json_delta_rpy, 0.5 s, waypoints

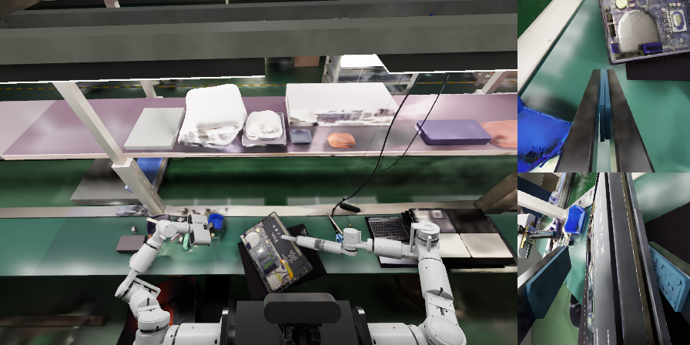R 461 -47 112, 40 82 -42, 29 -55 -79, 61. L 501 302 109, 23 -72 -65, -95 -30 0, 0. Camera -42 73 1251, 64 2 -77, 0 -100 -3

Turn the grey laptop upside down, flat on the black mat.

{"right": {"position": {"x": 1.1, "y": -8.7, "z": -24.8}, "rotation": {"roll": -1.9, "pitch": 3.5, "yaw": 4.9}, "grip": 0.76}, "left": {"position": {"x": -0.2, "y": 0.2, "z": 0.0}, "rotation": {"roll": 0.0, "pitch": 0.1, "yaw": -0.1}}}
